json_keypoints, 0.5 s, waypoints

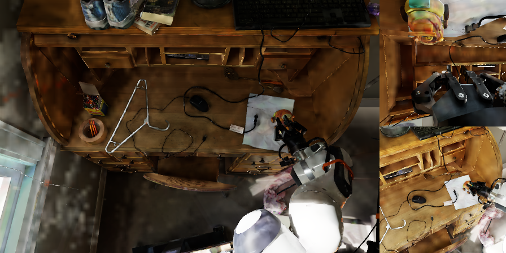R 539 -565 309, 97 3 -26, -4 100 0, 30. Camera 255 -106 1222, 34 -7 -94, -20 -98 0
{"arm": {"points": [422.9, -569.6, 339.7, 539.7, -590.6, 308.7, 537.9, -540.2, 308.9]}}

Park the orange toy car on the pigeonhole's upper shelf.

{"arm": {"points": [379.6, -624.3, 340.7, 477.6, -680.9, 273.9, 480.3, -573.4, 273.2]}}
